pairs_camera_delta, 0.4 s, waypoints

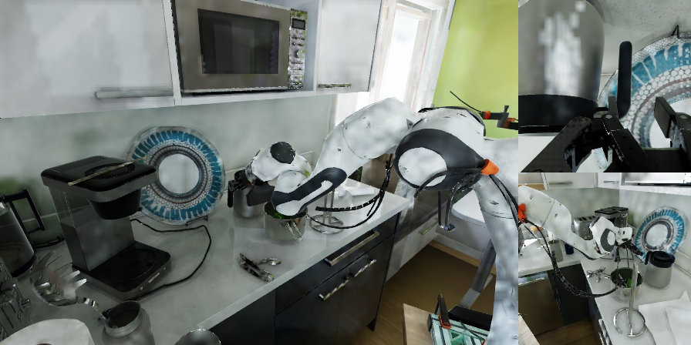R -82 62 978, -44 35 83, -84 15 -52, 41. Camera 574, 0 -93 -36

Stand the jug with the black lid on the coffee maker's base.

position x=-3 y=+2 z=+7 rotation rx=+0.4 ry=+0.1 rz=+0.1 grip=+1
